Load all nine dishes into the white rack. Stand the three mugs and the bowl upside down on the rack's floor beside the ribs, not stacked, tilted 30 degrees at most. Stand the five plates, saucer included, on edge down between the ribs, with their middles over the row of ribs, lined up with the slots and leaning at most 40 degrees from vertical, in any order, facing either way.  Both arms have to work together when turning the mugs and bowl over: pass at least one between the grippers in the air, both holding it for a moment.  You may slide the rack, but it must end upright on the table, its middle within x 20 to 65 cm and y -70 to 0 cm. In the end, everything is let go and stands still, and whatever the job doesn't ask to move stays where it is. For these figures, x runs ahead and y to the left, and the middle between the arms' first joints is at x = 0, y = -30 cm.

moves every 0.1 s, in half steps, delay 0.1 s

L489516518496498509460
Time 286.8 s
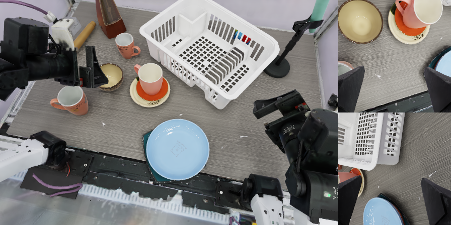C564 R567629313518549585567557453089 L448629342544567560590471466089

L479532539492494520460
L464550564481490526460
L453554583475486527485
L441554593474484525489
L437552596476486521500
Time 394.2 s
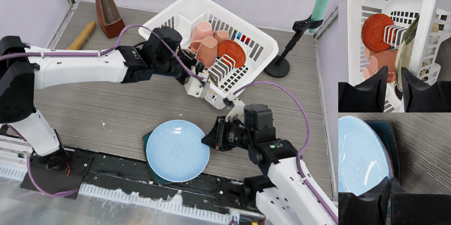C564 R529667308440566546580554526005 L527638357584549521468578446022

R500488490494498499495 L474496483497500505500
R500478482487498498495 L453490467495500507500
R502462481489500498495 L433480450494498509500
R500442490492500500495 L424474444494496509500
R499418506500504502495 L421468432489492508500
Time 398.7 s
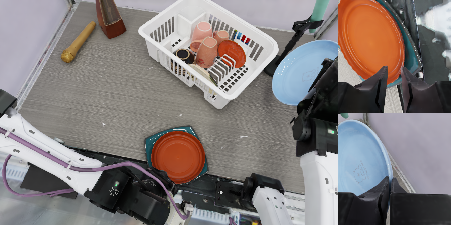C564 R605607327572517567569481430005 L499666278557578526464552422022

R497488505
R496498503
R498504502
R498508502
R496508503
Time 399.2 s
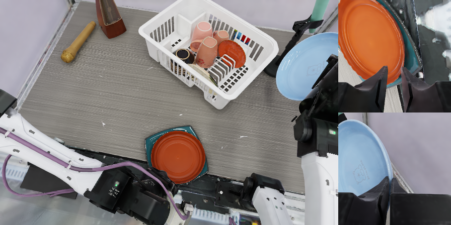C564 R606604327573514567568482429005 L499666278557578526464552422022

R496508503
R496508503
R498508502
R498508502
R498508500
R498508500
R500508500 L495486483496496501500
R500506500 L489474465490492502500
R500508500 L496466460488498500500
R500506500 L510458455487508496500
R500506500 L512482477491508498500
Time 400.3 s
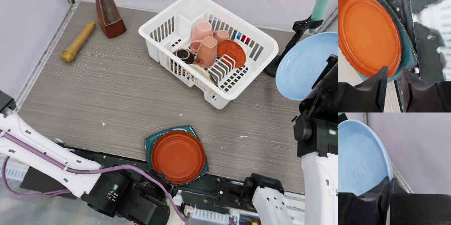C564 R605604327573514567569482429005 L498663275555579525465549420022

R500506500 L511502494494506499500
R500506500 L511502496495504497500
R500504500 L511502494495504497500
R500504500 L509500494497504496500
L507502495
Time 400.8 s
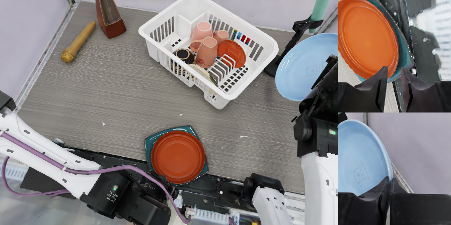C564 R605605327573515567569482430005 L499663274556580523465548420022

L507502495
L507502496
L506502497
L502504498
hold
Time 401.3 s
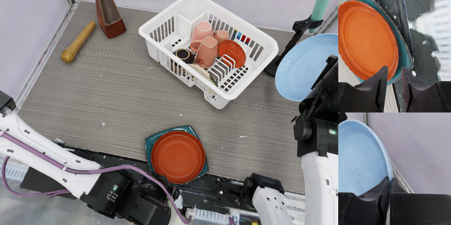C564 R605605327573515567569482430005 L500663273557579522464548420022

hold
hold
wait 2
L511510502498502498500
L521522502495504497500
L522534510
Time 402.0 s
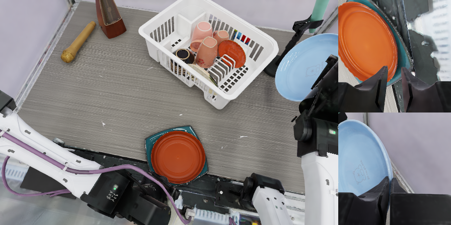C564 R605605327573515567569482430005 L500664273558579520464547420022

L519542515
L509542515500500502500
L503540516503500504500
L504526507
L503516506
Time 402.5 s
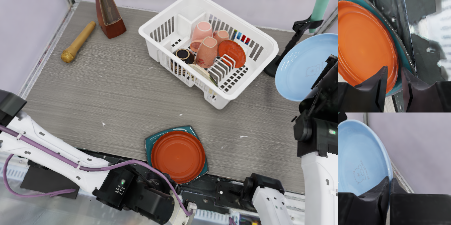C564 R605605327573515567569482430005 L501671277556580521463547420022

L504506501
L502504500
L500506500
L500506500
L500506500
L500506500
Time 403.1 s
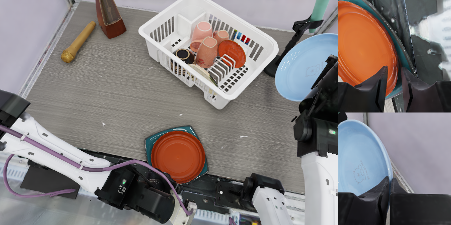C564 R605605327573515567569482430005 L502672277557580521463547420022

L500504500
hold
hold
hold
L498502500500498502479
L498502500500498502479
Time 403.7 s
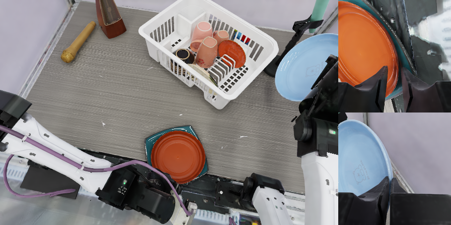C564 R605605327573515567569482430005 L502672277557580521463547420014

L498500500500500502487
L500492502
L502490500
L502490500
L502490500
L502490500
L502490500
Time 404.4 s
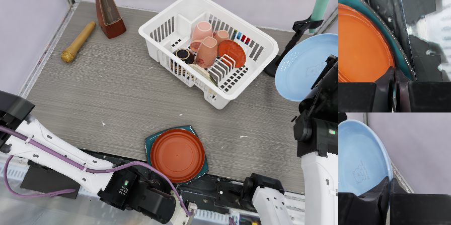C564 R605605327573515567569482430005 L501674277555581521462547420003

L502492500
L489472506501498504499
L478452511504498509499
L490418510500494502499
L507398505496488491499
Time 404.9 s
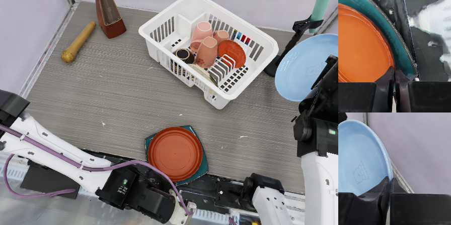C564 R605605327573515567569482430005 L499668278552582522460547421003

L540376519485468464499
L568362536476448441499
L584348563467428423499
L593336581462416410499
L595328591456414403499
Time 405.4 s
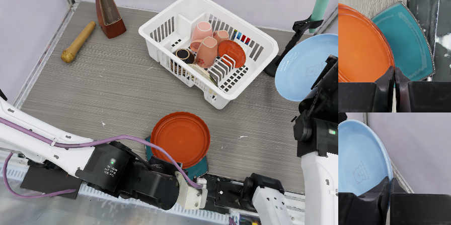C564 R605605327573515567569482430005 L509645285567569527495540409003

L592324596456414399499
L583322602453418395499
L576320607450422392499
L567318615449426388499
L562314620449430384499
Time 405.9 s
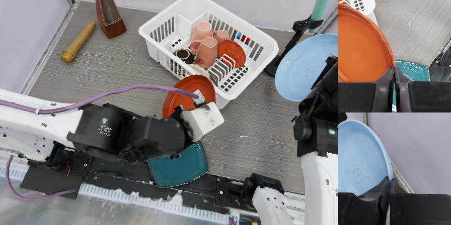C564 R605605327573515567569482430005 L520621302577543547548508413003

L559314625448436380499
L556318630447440376499
L552338639447444374499
L551362645447448374499
L541410645445452376499
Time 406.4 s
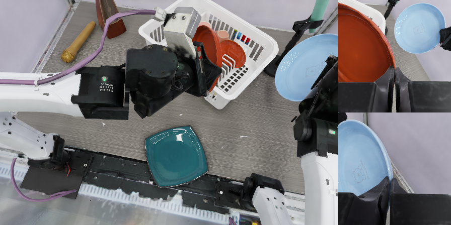C564 R605605327573515567569482430005 L529591331569509572562442448003

L532442644443454377499
L512496622440456383499
L496536603440456390499
L483574567447462406498
L474610542455466425499
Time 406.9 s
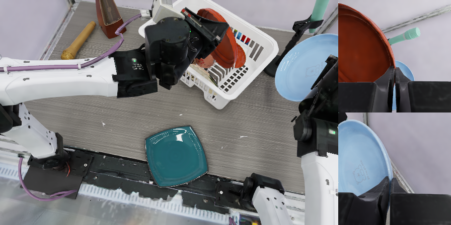C564 R605605327573515567569482430005 L531591353549502587530406485003

L478622521466474450499
L482616512477480466499
L489590504486486480499
L494576501494492489499
L498550500496494493499
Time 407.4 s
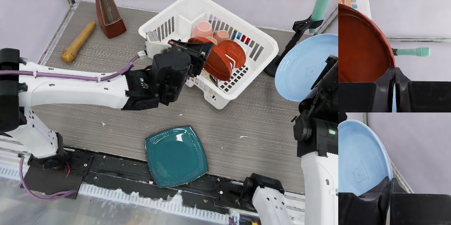C564 R605605327573515567569482430005 L527611356538510592511401507003

L500532502499496494499
L502520500501496494499
L500514500501496494499
L502516500501496496499
L500518502
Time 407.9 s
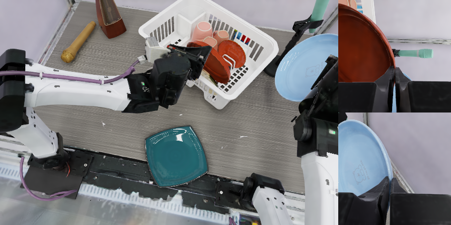C564 R605605327573515567569482430005 L526614356537511592509401508003

L500518502
L500514500
L500504498
L502496498
L502494498
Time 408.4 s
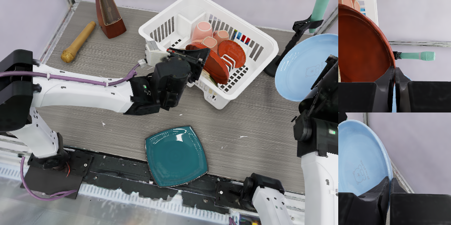C564 R605605327573515567569482430005 L526617357535510593509401508003

L504498497
L504500497
L504500497
L504500497
L504498497
L502500498
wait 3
L502494500504500497499
L502488500507500495499
L504490499507500495499
L502496500509500496499
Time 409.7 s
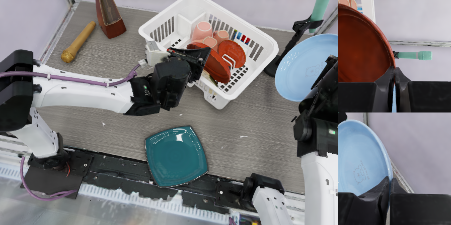C564 R605605327573515567569482430005 L527616357536508593506400507003

L500504500508500498499
L498508500508498500499
L498510498507498503499
L498508498509498502499
L498508498507500503499
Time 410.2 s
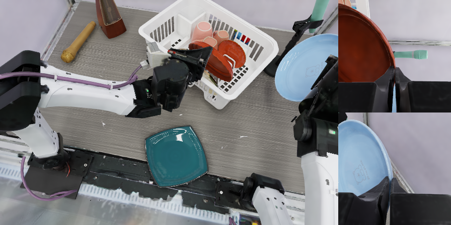C564 R605605327573515567569482430005 L527615356536504593503400503003

L496508501507498503499
L498506500506498501499
L498504500508498500499
L498520498506500501499
L498534498504500499499
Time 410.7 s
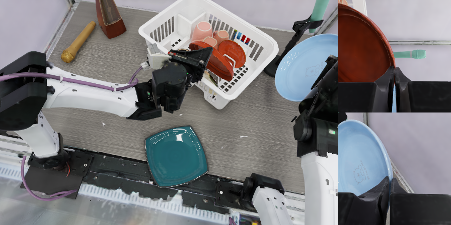C564 R605605327573515567569482430005 L527616356536501593502400500003

L498542500
L498544500502500502499
L496544499501500504499
L493540495501500506499
L495526495
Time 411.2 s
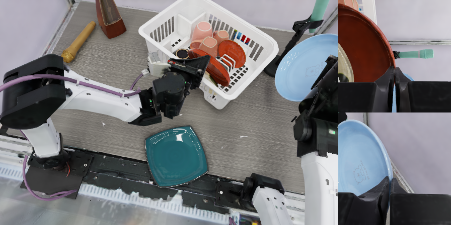C564 R605605327573515567569482430005 L527624356536501593503400500003

L497514496
L498506498
L498504500
L498506500
L498506500
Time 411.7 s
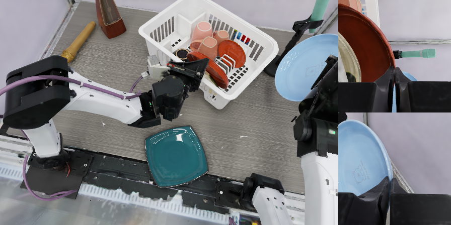C564 R605605327573515567569482430005 L527626356536501593504400500003

L498506500
L498504500
hold
hold
L500502500498500502519
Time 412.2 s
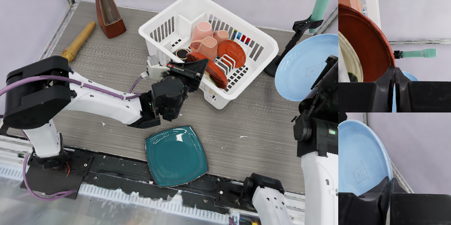C564 R605605327573515567569482430005 L527627355536501593505400499003

L500502500498500502519
L500502502498500502516
hold
hold
hold
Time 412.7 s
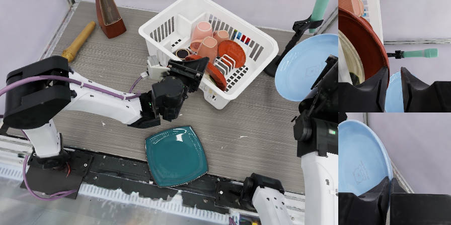C564 R605605327573515567569482430005 L526627355536502593506400500021

L500496500
L500494500
L500492500
R483466516516488497496 L498498500500500492500
R465432531534478495496 L496506499502498489500
R435404552542462486496 L486514489502498489500
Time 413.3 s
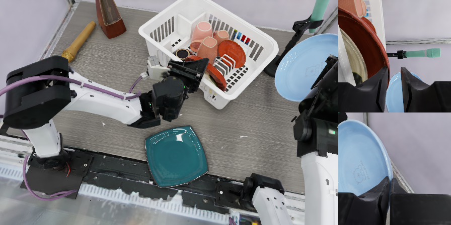C564 R604604328571514569570483431005 L526628355536502593507400500021

R411382564547450479496 L476526480502498491500
R388398575533442463496 L470534471
R379422579519440451496 L471532467499498496500
R373450578502444436496 L469520465
R371472578492450426496 L467510466500498498500
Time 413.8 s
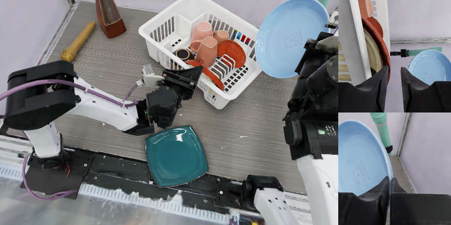C564 R584591342542492590587477457005 L522634351536502593507400500021

R369484571486460417496 L462504463499502504500
R369488560485468411496 L461494459499506506500
R371496548483478405496 L458480492499514515500
R375506537485486401496 L454480525497520525500
R386520522485494401496 L450472579495524527500
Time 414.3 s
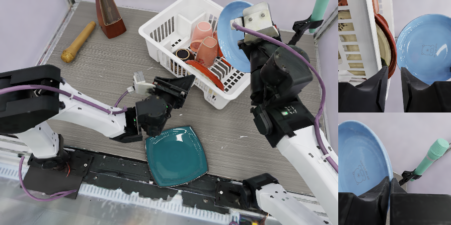C564 R553596356508494599573432490005 L515633346540505592511401500021

R396528512487498403496 L447468616494524530500
R412534499490502410496 L446468631492524522500
R423542493492502418496 L456466627493526514500
R439546490495502432496 L461458614490524502500
R451548489494502440496 L459454602491522494500
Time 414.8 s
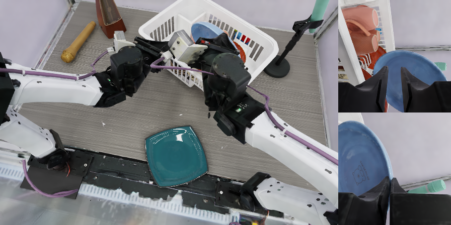C564 R530605357497501600533406502005 L499626376540513591519402505021

R470546492495502454496 L463454583492518491500
R482546493493502465496 L465456572494514489500
R495532495495504474496 L474460554498510490500
R504518497496504480496 L479464547500506492500
R506508499497504482496 L492476530501506494500
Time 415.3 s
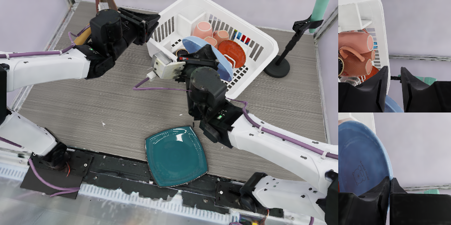C564 R525612355496503600520402504005 L490619391542514590515402508021

R508506498497504482496 L503486518501504494500
R508508498497504482496 L509490506501506496500
R508508498497504482496 L511488504501504496500
R506508499497502484496 L509486504503504495500
R504508499496502489496 L509486504503504495500
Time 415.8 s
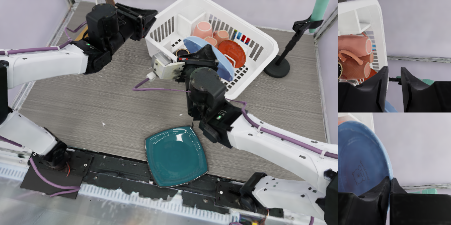C564 R525612355497503600517401503005 L488619393543514589515401509021

R502510500496500491496 L507486505503502495500
R502508500497500494496 L505486503
R500508500 L503486504
R500508500 L500490502
R500506500 L500492502
